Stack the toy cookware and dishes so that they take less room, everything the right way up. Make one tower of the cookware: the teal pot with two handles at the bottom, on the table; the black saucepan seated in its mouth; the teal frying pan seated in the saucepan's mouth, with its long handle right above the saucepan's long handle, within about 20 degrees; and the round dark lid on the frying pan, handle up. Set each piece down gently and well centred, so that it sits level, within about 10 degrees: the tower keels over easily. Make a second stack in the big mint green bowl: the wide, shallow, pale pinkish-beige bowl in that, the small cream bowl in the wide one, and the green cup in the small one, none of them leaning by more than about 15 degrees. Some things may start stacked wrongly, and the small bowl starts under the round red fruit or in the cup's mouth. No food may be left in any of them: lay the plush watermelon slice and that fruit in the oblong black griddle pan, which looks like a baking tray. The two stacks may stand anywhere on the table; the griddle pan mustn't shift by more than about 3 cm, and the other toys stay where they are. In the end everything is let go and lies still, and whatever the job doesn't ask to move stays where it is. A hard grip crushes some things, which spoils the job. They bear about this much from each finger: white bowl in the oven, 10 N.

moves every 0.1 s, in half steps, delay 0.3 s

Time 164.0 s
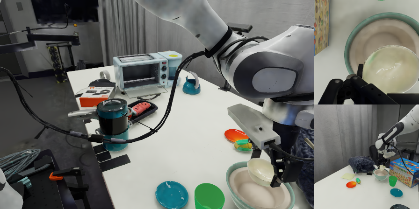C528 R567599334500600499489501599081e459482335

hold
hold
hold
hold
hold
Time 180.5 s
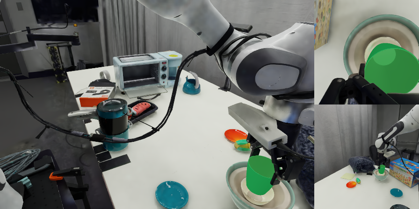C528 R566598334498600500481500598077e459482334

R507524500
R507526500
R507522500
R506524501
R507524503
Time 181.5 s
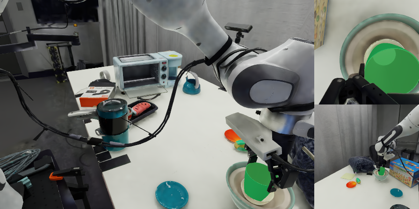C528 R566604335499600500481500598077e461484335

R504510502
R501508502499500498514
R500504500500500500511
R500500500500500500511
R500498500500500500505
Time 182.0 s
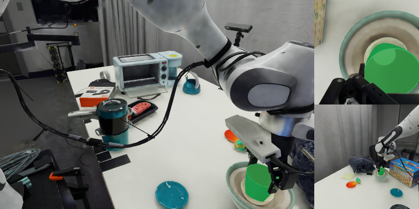C528 R567606335501600500481500598077e461485335

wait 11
R498472501
R499446503
R499410506
R493386507
R490390504
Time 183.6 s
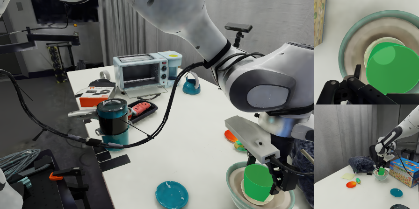C528 R568605335501600500481500598088e460484335

R487406498
R489442493493502504500
R489474490493502504500
R491492489491502505500
R491500489491502505500
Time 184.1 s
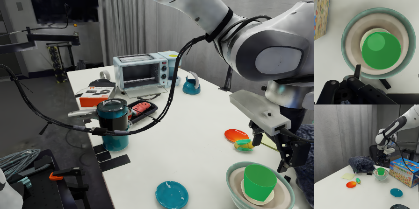C528 R568588337503600503480497598088e455478333

R493500488491502505500
R494500490493502504500
R498500492495502503500
R500498496
hold
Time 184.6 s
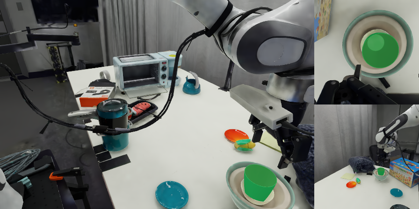C528 R567586337502600502480498598088e454476333

R503500498
R504500500
R504502500
R504502500
R503502501
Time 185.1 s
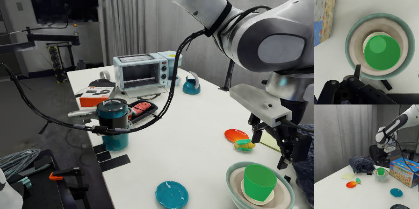C528 R567586336501600500481500598088e454476334

R503504501
hold
hold
hold
hold
hold
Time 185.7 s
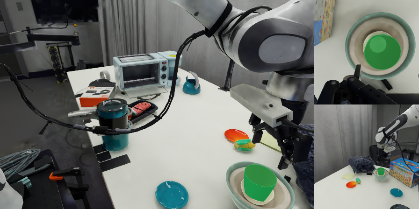C528 R567586336501600500480500598088e454477334

hold
hold
hold
hold
hold
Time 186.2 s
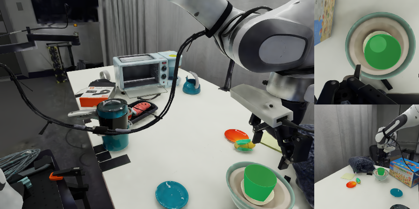C528 R567586336501600500480500598088e455477334

hold
hold
hold
hold
hold
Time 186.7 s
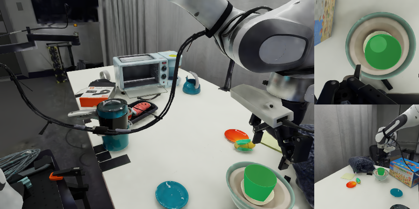C528 R567586336501600500481500598088e455477334

done
